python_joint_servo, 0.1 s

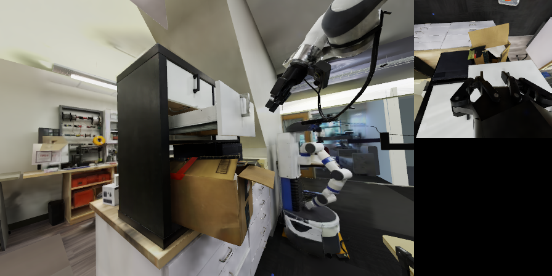R joints -19 -45 8 -142 21 134 -16, 463 -47 503, 62 3 -78, 6 99 9, 56. Camera 380 524 370, 57 -82 5, -82 -57 -5
arm.servo_j([-0.339, -0.791, 0.137, -2.470, 0.364, 2.338, -0.285])
arm.gripper.move(0.056)

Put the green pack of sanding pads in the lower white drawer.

arm.servo_j([-0.344, -0.733, 0.069, -2.452, 0.376, 2.316, -0.325])
